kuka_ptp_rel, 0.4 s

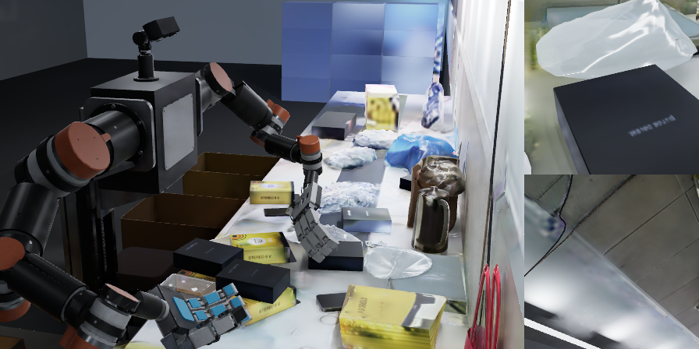R joints 124 -27 44 59 -50 81 118, 420 -534 242, 81 34 47, 28 -94 19, 140, tips -102 -35 149, -164 -201 127, -133 -217 126, -105 -236 123. L joints -125 -55 -42 81 57 53 138, 482 259 69, 78 13 -62, 34 -91 23, 141, tips -104 37 147, -155 202 129, -125 218 129, -93 233 128. Camera 777 -1697 908, -24 92 -30, 97 25 0

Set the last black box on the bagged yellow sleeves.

R: GRIP(141.6)
L: PTP_REL {A1 0.67, A2 -0.62, A3 -0.44, A4 -1.38, A5 0.01, A6 0.64, A7 1.41}
L: GRIP(141.9)
